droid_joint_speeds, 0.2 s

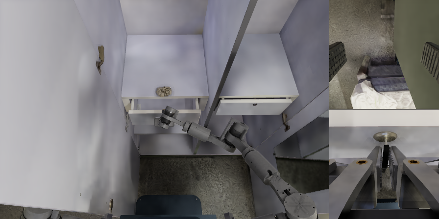R joints -28 103 48 -64 17 87 65, 548 12 -52, 49 -1 -87, -1 -100 1, 8. L joints 43 93 -98 -109 -23 150 -28, 376 421 14, 1 -2 -100, -4 -100 2, 81. Camera 11 -1 1111, 46 1 -89, 0 -100 -1

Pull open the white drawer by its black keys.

[-0.07, 0.00, -0.05, -0.22, 0.00, 0.15, 0.13, 1.00, 0.00, 0.00, 0.00, 0.00, 0.00, 0.00, 0.00, 0.00]
